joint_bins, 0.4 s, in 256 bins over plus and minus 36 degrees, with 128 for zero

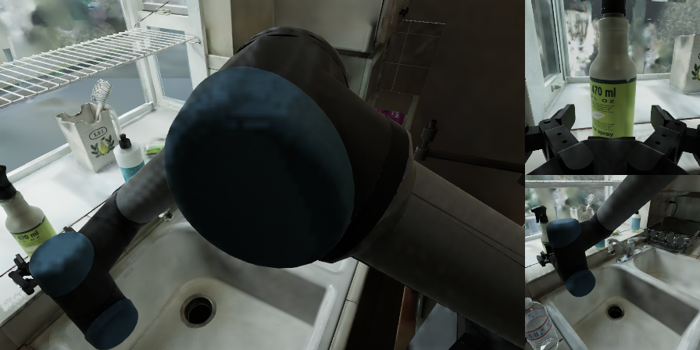R joints -164 -28 71 -38 -244 -178, 836 260 170, 98 -18 -8, -18 -98 0, 85. Camera 240 399 672, 37 -69 -62, -88 -48 0

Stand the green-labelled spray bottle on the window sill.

132 118 149 117 132 128 255
